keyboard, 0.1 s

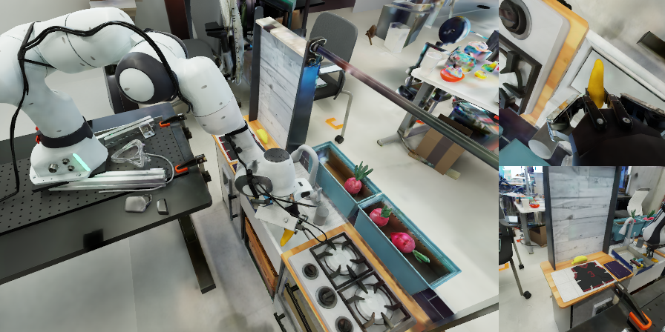R 147 843 464, 22 97 -14, -84 26 48, 31. Camera 811, 0 74 68, 100 0 0

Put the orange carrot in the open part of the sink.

> d1 f5 s1 x31
